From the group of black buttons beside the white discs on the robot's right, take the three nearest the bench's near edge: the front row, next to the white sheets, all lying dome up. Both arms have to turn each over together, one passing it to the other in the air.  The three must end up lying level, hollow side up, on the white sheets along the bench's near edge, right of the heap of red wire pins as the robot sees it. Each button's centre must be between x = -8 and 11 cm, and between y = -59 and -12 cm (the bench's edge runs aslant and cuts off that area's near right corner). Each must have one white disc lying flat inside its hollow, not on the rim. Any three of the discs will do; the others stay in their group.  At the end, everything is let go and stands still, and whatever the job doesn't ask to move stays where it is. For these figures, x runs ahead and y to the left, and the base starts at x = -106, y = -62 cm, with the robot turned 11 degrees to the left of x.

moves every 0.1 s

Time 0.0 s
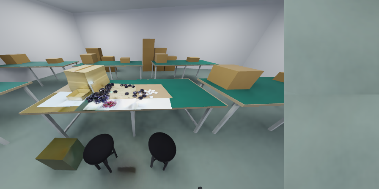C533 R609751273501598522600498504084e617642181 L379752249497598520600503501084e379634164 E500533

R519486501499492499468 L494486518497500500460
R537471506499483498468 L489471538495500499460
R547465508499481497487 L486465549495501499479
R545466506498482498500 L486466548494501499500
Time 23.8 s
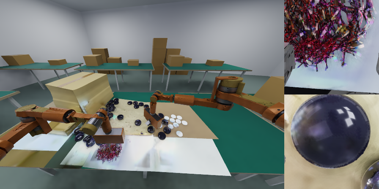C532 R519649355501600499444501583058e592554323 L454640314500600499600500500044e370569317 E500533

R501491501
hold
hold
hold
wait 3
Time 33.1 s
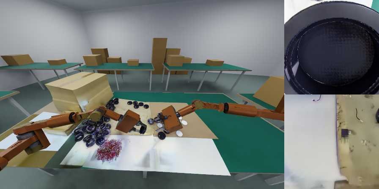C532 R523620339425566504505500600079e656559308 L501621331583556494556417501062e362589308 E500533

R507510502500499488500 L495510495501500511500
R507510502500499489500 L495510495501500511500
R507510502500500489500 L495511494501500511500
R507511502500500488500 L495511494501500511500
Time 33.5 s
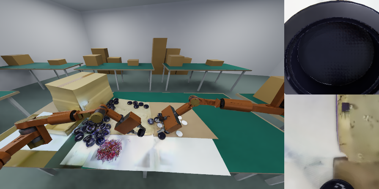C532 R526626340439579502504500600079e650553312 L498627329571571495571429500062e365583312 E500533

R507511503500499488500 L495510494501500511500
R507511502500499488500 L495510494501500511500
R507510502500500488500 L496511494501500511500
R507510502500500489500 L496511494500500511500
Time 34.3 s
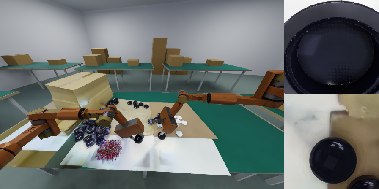C532 R533636341470595500502500600079e634546319 L494636323544590497590456500062e378575318 E500533

R507511502499500488500 L495511494501500511500
R506510502500500489500 L495510494500500511500
R504506502500500494500 L498506496500500506500
R504506501500500494500 L498505497500500505500
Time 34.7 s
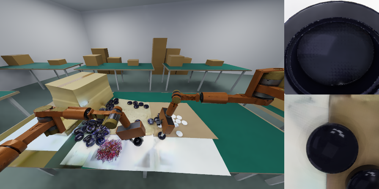C532 R534639341482598500501501600079e626545321 L493639321533594497594467500062e385572319 E500533

R506507502500500492500e483494503 L496507496500500507500
R504506501500499493500 L497506496501500507500
R504506502500500493500 L498506496501500507500
R504507501500500493500 L498506496500500506500
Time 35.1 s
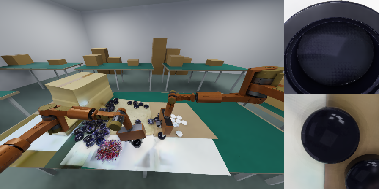C532 R537642342494600499501501600079e619544322 L491642320522597498598478500062e390570320 E500533

R503506501500500494500 L498506496500500506500
R502505501500500495500 L497505497500500505500
R502505501 L498504497500500504500
R501504501 L498504498500500504500
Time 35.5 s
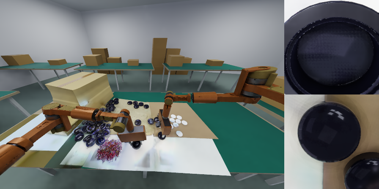C532 R537644342499600499500501600079e615544323 L490645319515599498599485501062e395569320 E500533

R501504501 L499504497500500504500
R502504501 L498503498500500504500
R502504501 L498503498500500503500
R501503501 L499503498500500503500
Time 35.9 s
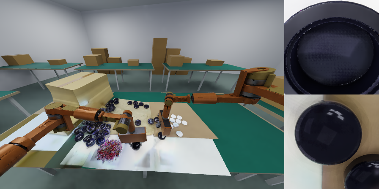C532 R538646342499600499501501600079e615545323 L489646318510599498599490501062e398569321 E500533

R501502501 L499503498
R501502500 L499502499500500502500
R501502500 L499502499500500502500
R501503501 L499502499500500502500
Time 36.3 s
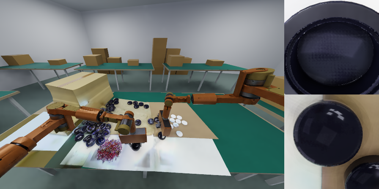C532 R538647342499600499501501600079e615546323 L489647317507600498600493501062e400569321 E500533

R501503501 L499502499500500502500
R500502501 L499502498500500502500
R500502501 L499502498500500502500
R501502500 L499502499500500502500
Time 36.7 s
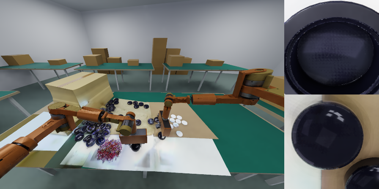C532 R538648342499600499501501600079e615547323 L488648317504600498600496501062e402568320 E500533

R501502500 L499502499500500502500
R501502501 L499502499500500503500
R501503501 L499502499
R501503501 L499502498500500502500
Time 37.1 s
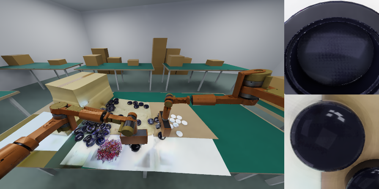C532 R538649342499600499501501600079e615547323 L488649317501600498600499501062e404568320 E500533

L499501499
hold
hold
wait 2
R502505498 L500505500
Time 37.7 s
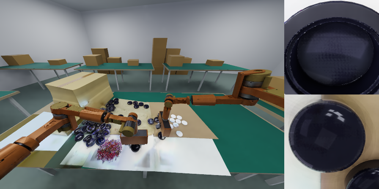C532 R538650343499600499501501600079e615548323 L488649317500600498600500501062e404568320 E500533

R504510496 L500510500
R504512497 L500511499
R503513499 L500512499
R501512499 L500511500
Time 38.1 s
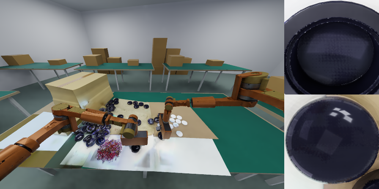C532 R539654341499600499500501600079e615550323 L488653317500600499600500501062e404570320 E500533

R501512499 L499509500
R500509500 L500507500
R500507500 L500506500
R500503500500500499477 L500503500500500500514
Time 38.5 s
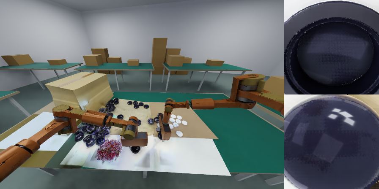C532 R539658341500600499501501600071e615552323 L488655317500600498600500502066e405571320 E500533

R500501500500500499477 L499501500500500500514
R500500500500500500492 L500500500500500500506
R500500500500500500493
R500500500500500500494
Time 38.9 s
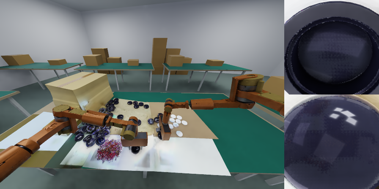C532 R539658341500600499501501600062e614552323 L488655317500600499600500502076e405572320 E500533

R500500500500500500494
R500478500500500500504 L500478500
R500456500 L500456500
R499468502 L501468501
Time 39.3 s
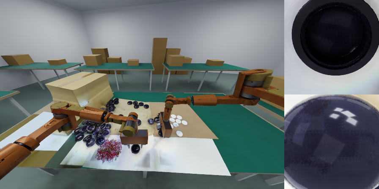C532 R539648341500600499500501600062e616547323 L488646316500600498600500501076e405567320 E500533

R500491501 L500491501
hold
hold
hold
R496495499500500508500 L504495504500500492500
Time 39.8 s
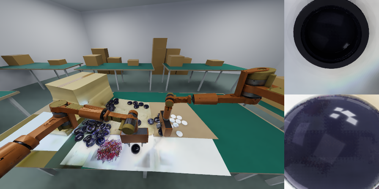C532 R539647341498600500500500600062e618546322 L489644317502600499600498501076e403566321 E500533

R492489499501501516500 L508490509500501484500
R492487499501501519500 L507488512500501481500
R492487499500501519500 L507488511499500481500
R493488499500501519500 L507488511499500481500
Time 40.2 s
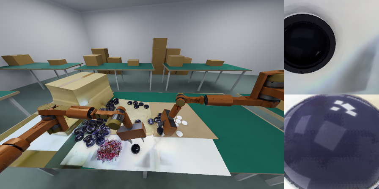C532 R535642341475597500501500600062e632547319 L492640321525597498597475500076e389570320 E500533

R493488499501501519500 L508488511499500481500
R493487499501502519500 L507489511499500481500
R492487499500501519500 L507488510499500481500
R492488498500501519500 L507488510499500482500
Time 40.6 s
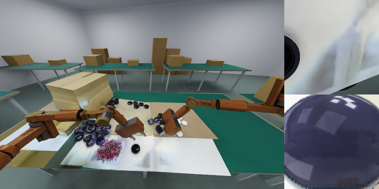C532 R531635341445584502503499600062e648554313 L496634326555584497584445499076e373579316 E500533

R493488498500502519500 L507488511499500482500
R493488498500501518500 L507488510499500481500
R493488499500501518500 L507489510499500481505
R493488499500502519500 L507489510499500481505
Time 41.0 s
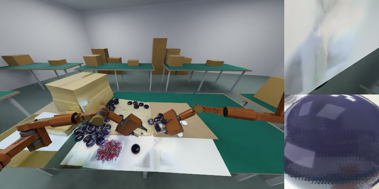C532 R528630340426568503503499600062e657562307 L500629329574567495567426499079e365586311 E500533

R493488498500502519500 L507488511499500481500
R493489498500501519500 L507488511498500482500
R493489498500501519500 L507488510498501482500
R493489498499502518500 L508488510498501481500
